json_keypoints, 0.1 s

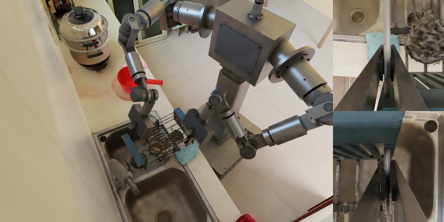R 672 -124 93, 46 -9 -89, -20 -98 0, 6. L 483 95 104, 42 -9 -90, -20 -98 0, 6. Base. Camera 982 494 1228, -40 -44 -80, -75 66 0
{"right": {"points": [617.5, -112.9, 199.0, 674.6, -111.3, 92.7, 669.6, -136.6, 92.7]}, "left": {"points": [433.0, 105.2, 212.6, 480.5, 82.1, 104.1, 485.5, 107.3, 103.9]}, "base": [0.0, 0.0, 0.000]}

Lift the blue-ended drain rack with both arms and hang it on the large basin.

{"right": {"points": [617.3, -112.7, 199.0, 673.9, -113.9, 92.7, 670.0, -133.5, 92.7]}, "left": {"points": [433.1, 105.1, 212.6, 481.1, 84.8, 104.1, 485.1, 104.6, 104.0]}, "base": [4.6, 7.1, 0.019]}
